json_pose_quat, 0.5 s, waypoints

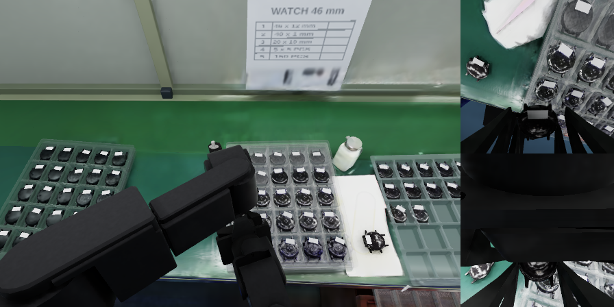R 507 43 85, 82 29 -49, 33 -94 0, 43. L 532 51 86, 0 0 -100, 34 -94 0, 60. Camera 287 28 670, 55 4 -84, 3 -100 -3
{"right": {"position": [0.507, 0.043, 0.085], "rotation": [0.083, -0.852, -0.146, -0.496], "gripper": 0.043}, "left": {"position": [0.532, 0.051, 0.086], "rotation": [0.002, -0.985, -0.173, 0.001], "gripper": 0.060}}

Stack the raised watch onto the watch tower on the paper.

{"right": {"position": [0.493, 0.033, 0.084], "rotation": [0.085, -0.851, -0.145, -0.497], "gripper": 0.038}, "left": {"position": [0.535, 0.054, 0.094], "rotation": [0.001, -0.986, -0.164, 0.001]}}
